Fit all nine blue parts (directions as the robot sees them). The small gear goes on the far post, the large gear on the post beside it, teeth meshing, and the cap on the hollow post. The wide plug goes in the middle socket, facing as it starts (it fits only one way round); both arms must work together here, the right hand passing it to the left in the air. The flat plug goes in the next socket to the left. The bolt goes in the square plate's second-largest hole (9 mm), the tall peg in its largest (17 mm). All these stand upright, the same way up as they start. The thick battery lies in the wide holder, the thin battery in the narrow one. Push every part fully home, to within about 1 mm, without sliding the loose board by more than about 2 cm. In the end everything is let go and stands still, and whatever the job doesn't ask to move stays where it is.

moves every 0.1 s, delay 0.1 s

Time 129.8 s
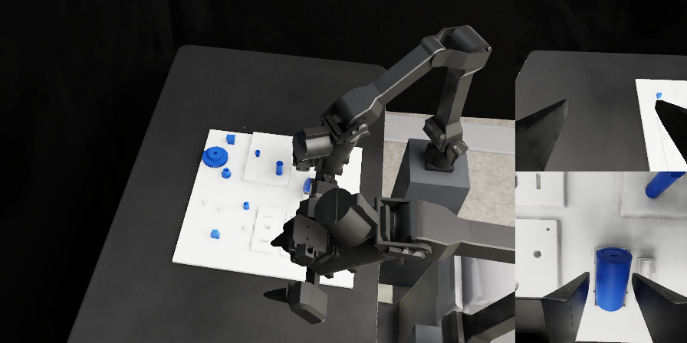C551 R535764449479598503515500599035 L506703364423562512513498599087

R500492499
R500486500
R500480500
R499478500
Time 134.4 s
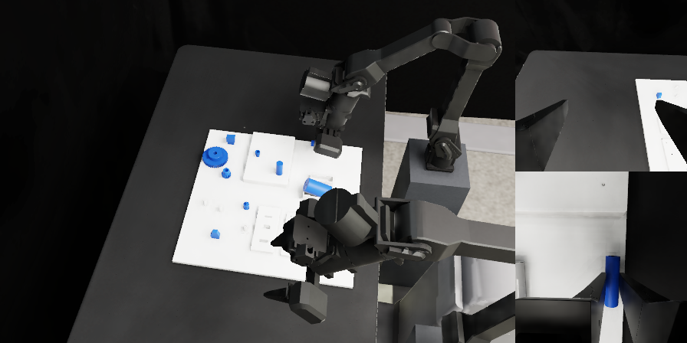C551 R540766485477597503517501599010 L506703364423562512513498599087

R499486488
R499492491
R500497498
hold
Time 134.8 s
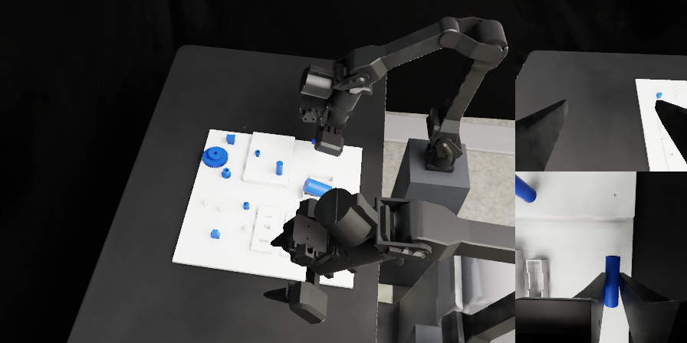C551 R540763482476597503517501598010 L506703364423562512513498599087

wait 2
R499501493
R495502476
R494503457500500499500
R495504447
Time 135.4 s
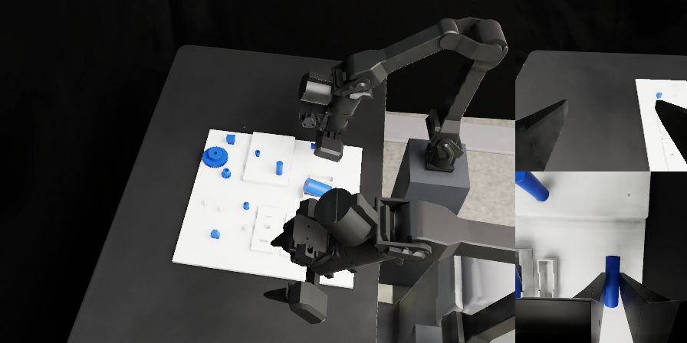C551 R538763473477597503517501599010 L506703364423562512513498599087

R498504448
R501504465
R501501485
R500501497
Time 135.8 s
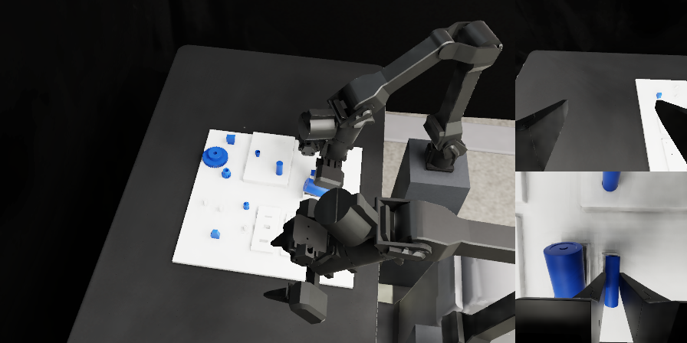C551 R538765459477597504517500599010 L506703364423562512513498599087

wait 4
R501501500500499500500
R501501501
R501504501
R500504500
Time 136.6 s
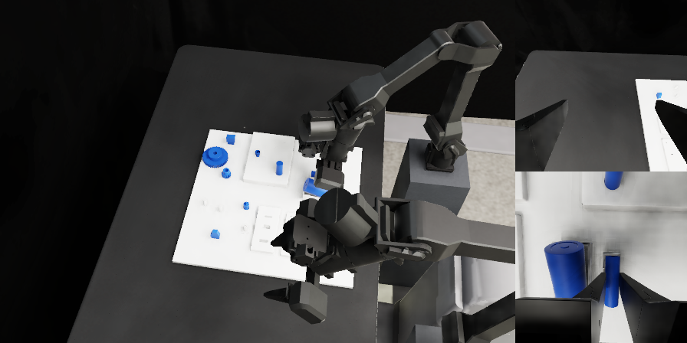C551 R538765459477597504517500599010 L506703364423562512513498599087

R501504500
R501504500
R500504500
R500504499
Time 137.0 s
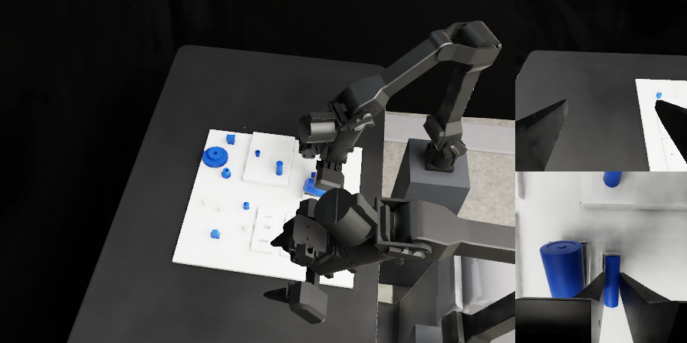C551 R538767459477597504516500599010 L506703364423562512513498599087

hold
hold
hold
hold
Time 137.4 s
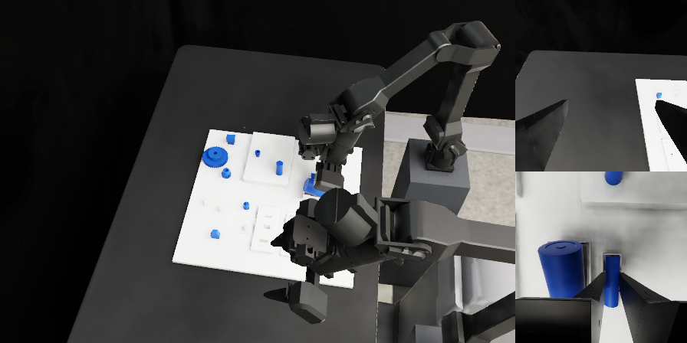C551 R538767459477597504516500599010 L506703364423562512513498599087

R501500501500499500514
R500499500500499500510
R500499500500500500505
hold
R500489500
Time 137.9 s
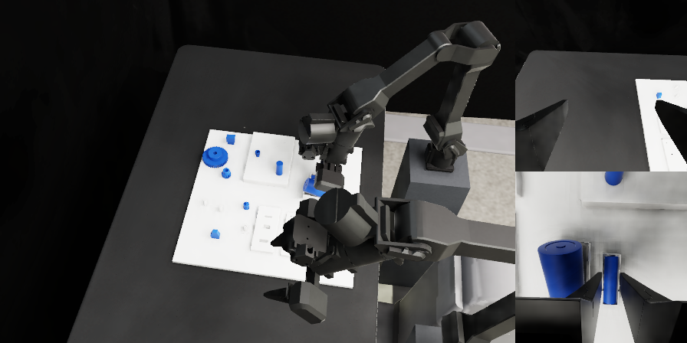C551 R538767459477597504516500599018 L506703364423562512513498599087

R500479500
R499479500
R500487500
R487483501499498503500
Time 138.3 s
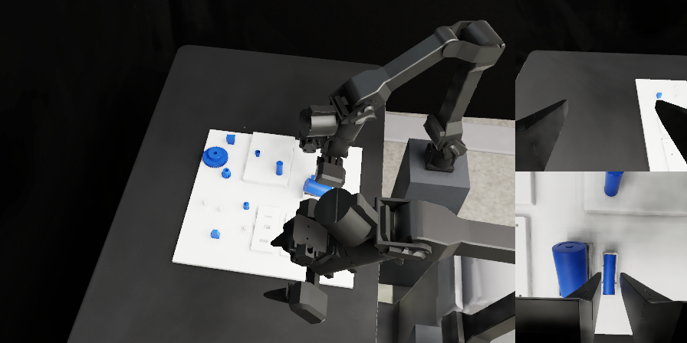C551 R538761459477597504516500599018 L506703364423562512513498599087

R473475502499497507500
R465471502499496509512
R466472501498495508512
R480483502499497504500
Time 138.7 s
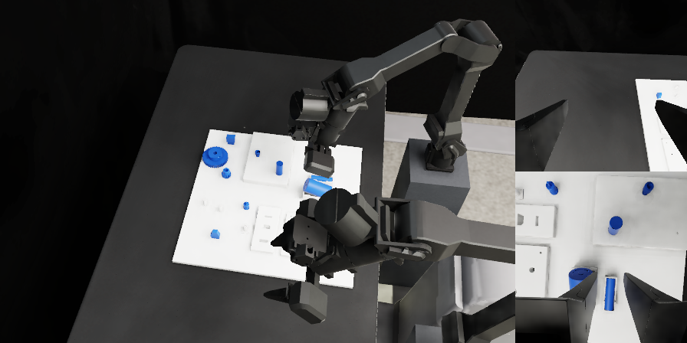C551 R526750460467594500511504599032 L506703364423562512513498599087

R494495501
hold
hold
hold
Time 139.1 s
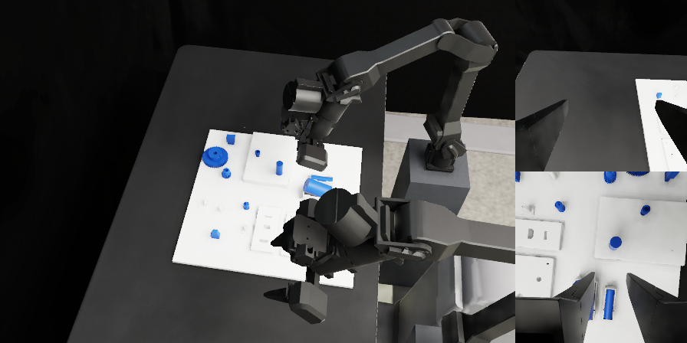C551 R525749460466594499509504599031 L506703364423562512513498599087

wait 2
R496501500500500501500
R486503499500499504500
R472507499499497507500
R459510499500495509500
R451513500501494511500
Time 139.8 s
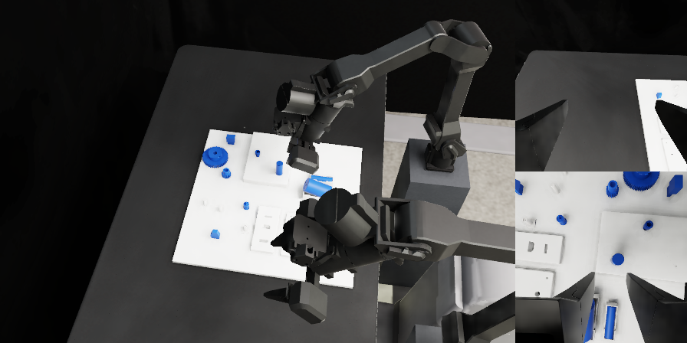C551 R515752460459591498506505600031 L506703364423562512513498599087

R447514501501494513500
R447516503500494514500
R450515505501494514500
R455515506502495512500
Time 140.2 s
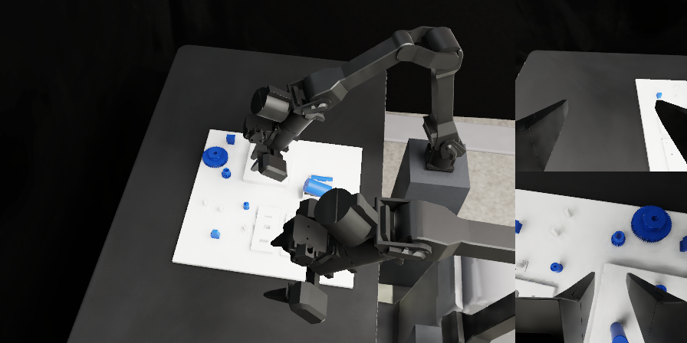C551 R494758461443582495497504600031 L506703364423562512513498599087

R462513506502496511500
R472510505502497509500
R484506503502498505500
R493502501
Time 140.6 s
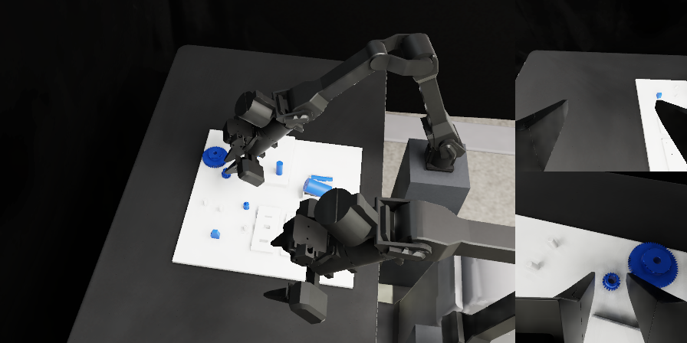C551 R482763463434575494492501600031 L506703364423562512513498599087

hold
hold
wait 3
R501506500
R502512500
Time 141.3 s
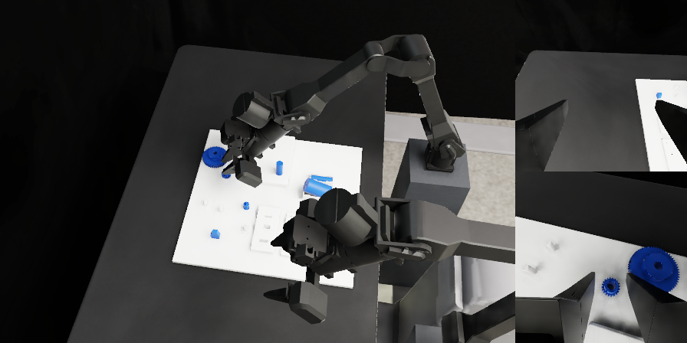C551 R482764463434575494492500600031 L506703364423562512513498599087

R501510501
R500505502
R500502501
R501502500500500500495
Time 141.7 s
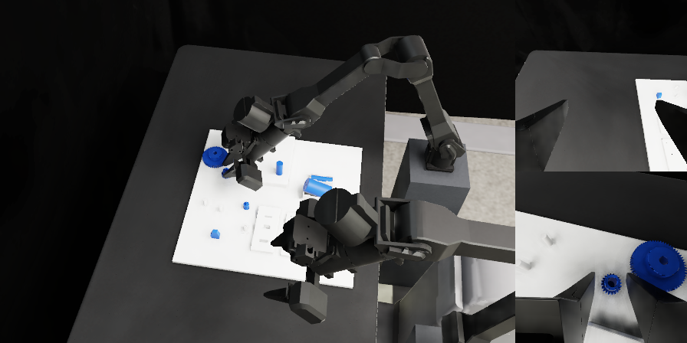C551 R482766463434575494492500600031 L506703364423562512513498599087

R500501500500500500495
R500499500500500501490
R500499500500500501490
R500500501499500500490
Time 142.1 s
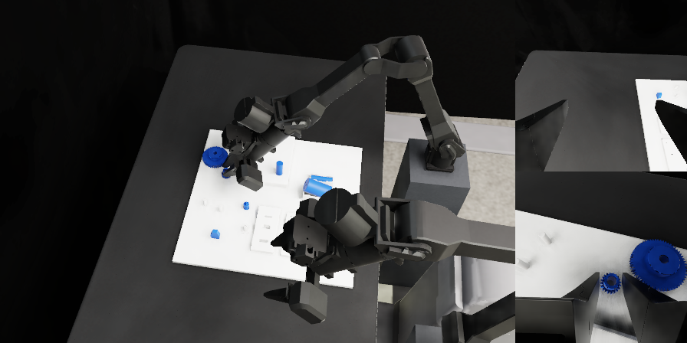C551 R482767463434575494492500600014 L506703364423562512513498599087

R500500500499500500493
R499499500500500500495
R500500500500500500493
R500499500500500500494
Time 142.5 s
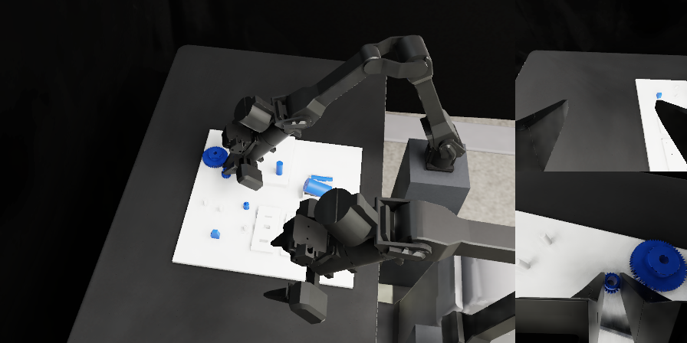C551 R482767463434575494492501600012 L506703364423562512513498599087

R500501500500500500495
R500500499500500500505
R500492500
R500484500
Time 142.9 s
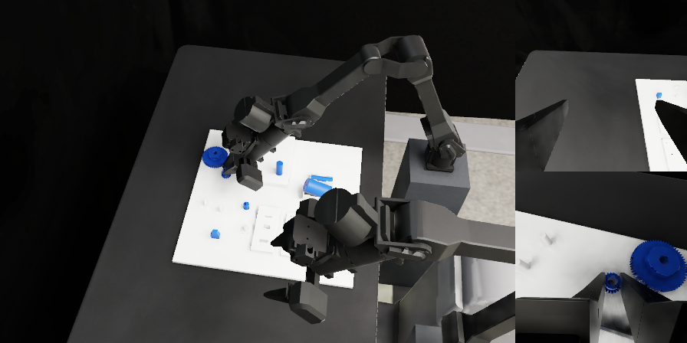C551 R482766463434575494492501600012 L506703364423562512513498599087

R494477489500498500500
R488476478500496500500
R492485483500497500500
R498496495
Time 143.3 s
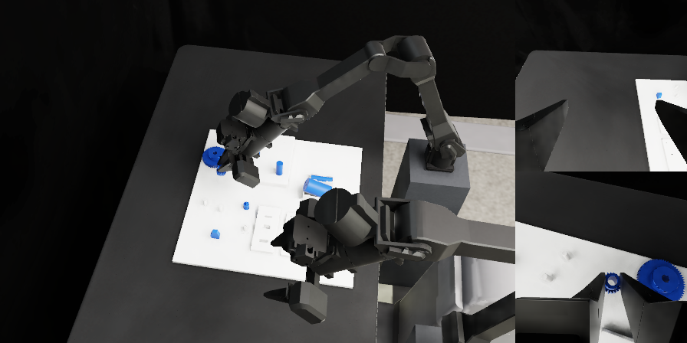C551 R479757457434575491487501599012 L506703364423562512513498599087

R500501502
hold
hold
R494502491500498500500
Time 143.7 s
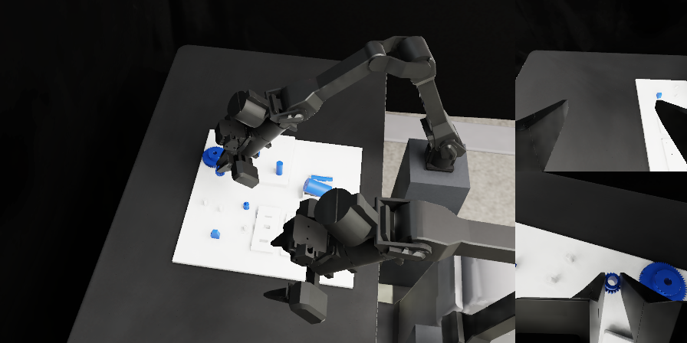C551 R479758458434575492488501599012 L506703364423562512513498599087

R481505469500494500500
R473507450500491500500
R479507454500492500500
R491503478500496500500
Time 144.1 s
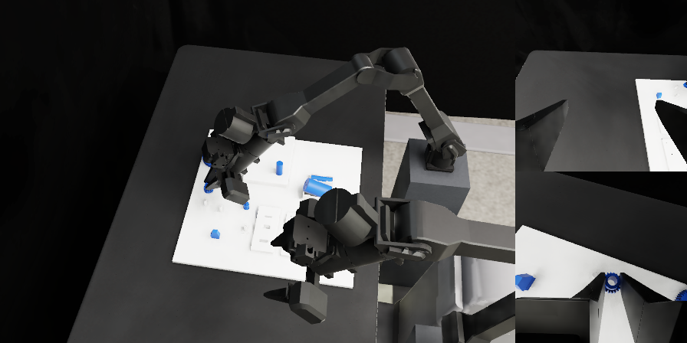C551 R472761442436575485478501598012 L506703364423562512513498599087

R497501497
R499500502
hold
hold
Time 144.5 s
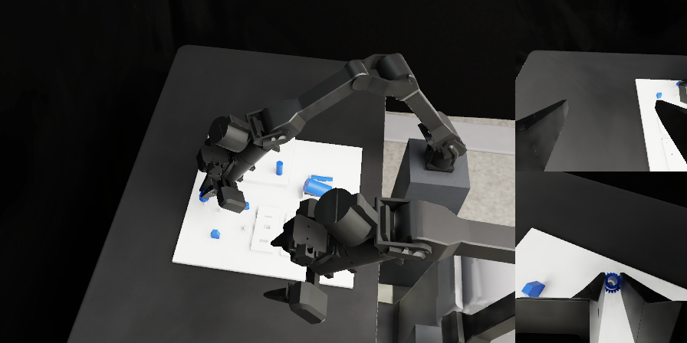C551 R471761442436575485478501598012 L506703364423562512513498599087

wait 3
R500501500
R501502501
R501502500
R501504500
R499504499
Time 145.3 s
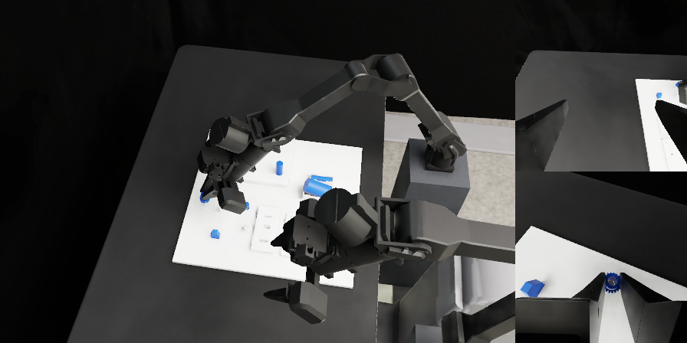C551 R471762442435575485478501598012 L506703364423562512513498599087

R500503499
R500504500
R500504500
R500505500
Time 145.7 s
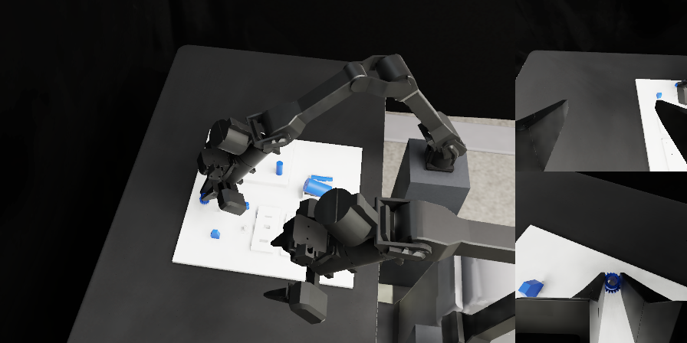C551 R471763442435575485478501598012 L506703364423562512513498599087

R500504500
R501505500
R501504500
R500505500
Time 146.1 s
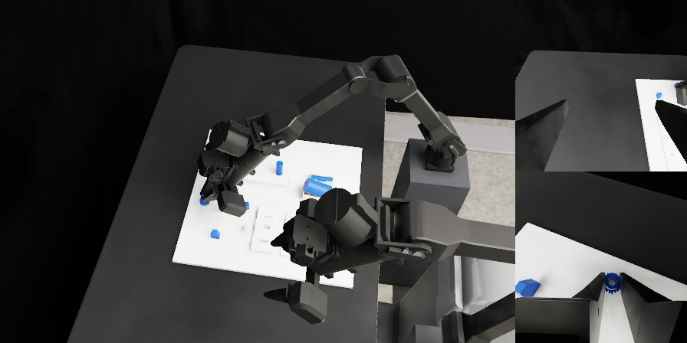C551 R471765442435575485478501598012 L506703364423562512513498599087

R500504500
R500503500
R500503500
R500505500
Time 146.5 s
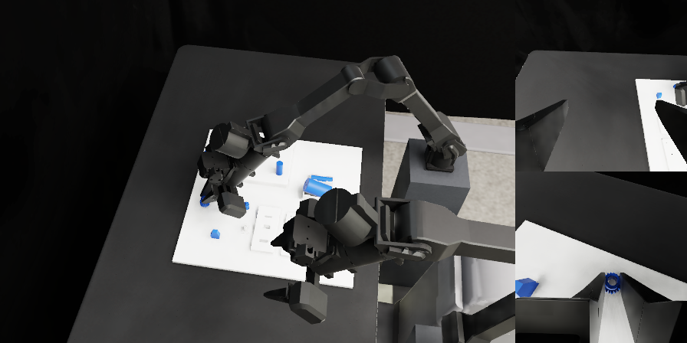C551 R471766442435575485478501598012 L506703364423562512513498599087

R500503500
hold
hold
hold
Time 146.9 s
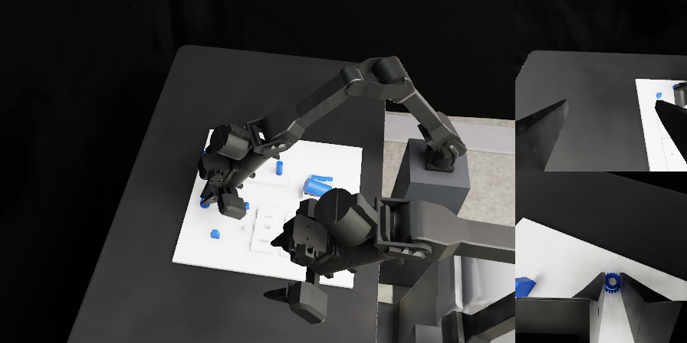C551 R471767442435575485478500598012 L506703364423562512513498599087

hold
R500500500500500501514
R500499500500500501513
R500500500500500500507
R500499500
R500489500
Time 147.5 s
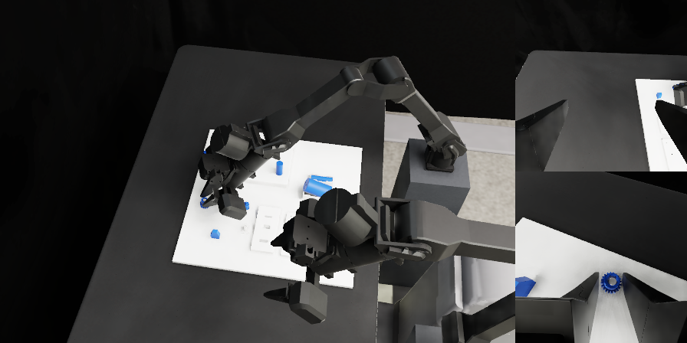C551 R471767442435575485478500598023 L506703364423562512513498599087

R500481500
R500480500
R500486500
R500489506500501500523
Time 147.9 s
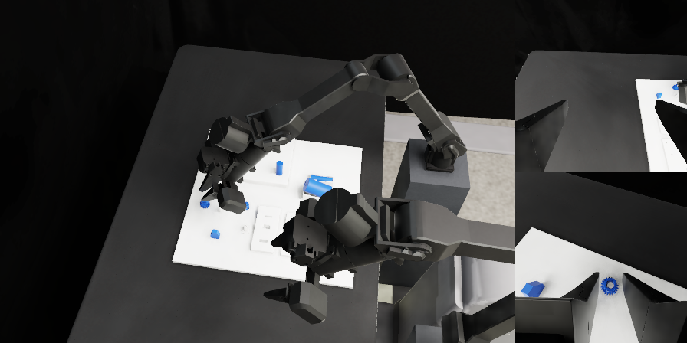C551 R471761442435575485478500598023 L506703364423562512513498599087

R501487512500502500523
R501492509500502500511
R500496503
hold
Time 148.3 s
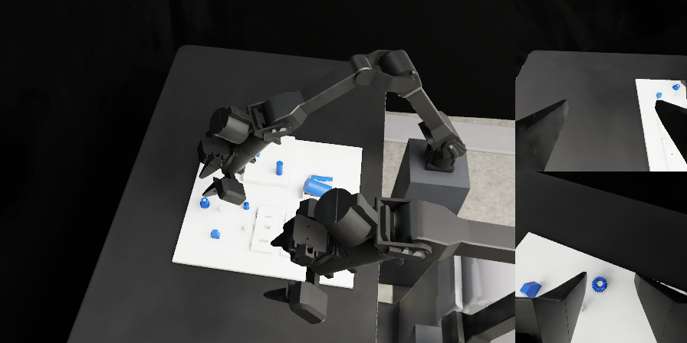C551 R471757445435575486480500598046 L506703364423562512513498599087

hold
hold
R500504521500504499500
R503512564500512498500
R510519599500519497500
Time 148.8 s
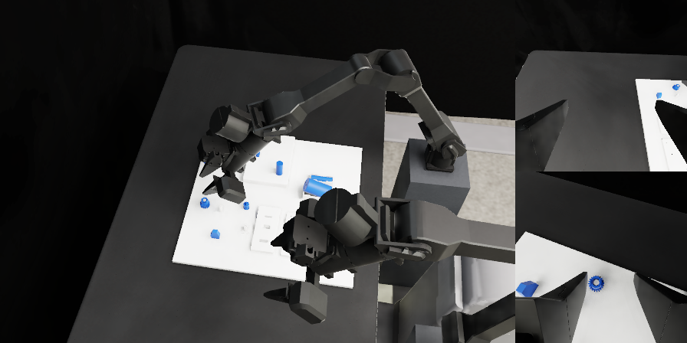C551 R472759454435576490486501599046 L506703364423562512513498599087

R512516586501517498500
R508507539500508499500
R502500505
R500500498
